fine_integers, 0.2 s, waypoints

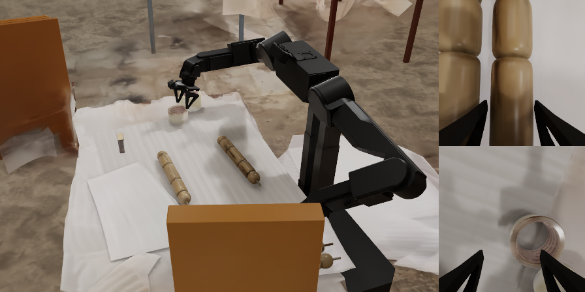R 302 -506 107, 31 10 -95, 35 -94 1, 67. L 264 410 40, 50 -4 -87, -8 -100 0, 57. Camera 823 1425 1239, -28 -78 -56, -94 34 0
30197,-50561,10694,-30035,-5510,-5015,6685,26441,40962,3981,30096,-1228,8083,5655

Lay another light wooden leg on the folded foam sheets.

30206,-50555,10713,-30032,-5509,-5041,6800,26416,40973,3968,30113,-1254,8057,6336
